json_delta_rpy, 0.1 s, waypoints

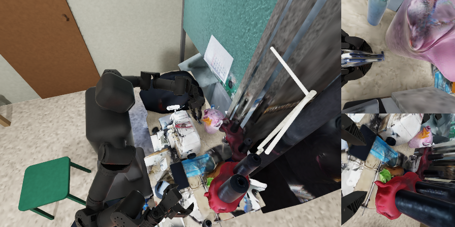R 261 -440 193, 74 31 -59, 39 -92 1, 94. L 542 47 21, 5 -54 -84, -100 -8 -1, 19. Camera 143 -580 1079, 17 56 -81, 96 -29 0

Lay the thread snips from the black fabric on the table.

{"left": {"position": {"x": -0.3, "y": 0.2, "z": -0.3}, "rotation": {"roll": 0.1, "pitch": 0.0, "yaw": 0.1}, "grip": 0.07}}
